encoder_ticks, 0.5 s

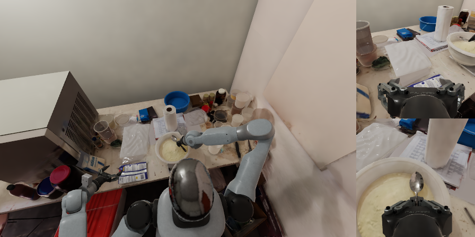R joints -120 -60 86 115 140 -21 36, 482 22 109, 43 30 -85, 57 -82 0, 5. L joints 138 -49 -110 -123 -59 31 45, 300 434 167, 73 -34 -59, -39 -92 3, 101. Camera -101 33 1128, 62 -2 -78, -8 -100 -3
686,1361,3024,3351,3640,1813,2453,5,3613,1496,791,649,1376,2395,2559,101

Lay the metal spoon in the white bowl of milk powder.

711,1381,3026,3360,3650,1790,2448,32,3613,1496,791,649,1376,2395,2559,101
